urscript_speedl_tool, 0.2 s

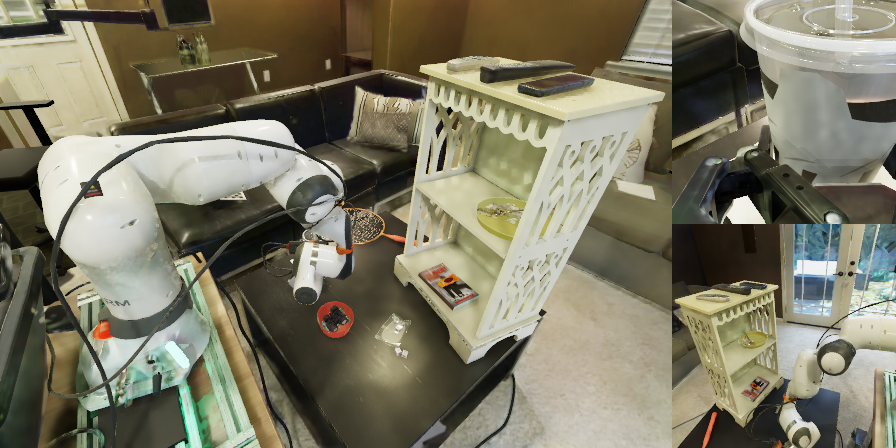R -96 837 972, 2 31 95, 100 1 -2, 71. Camera 912, -1 59 81, 100 2 0

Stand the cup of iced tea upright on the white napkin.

speedl(in_tool([-0.003, -0.003, 0.000, 0.00, 0.00, 0.00]), a=5)
rq_move(164)
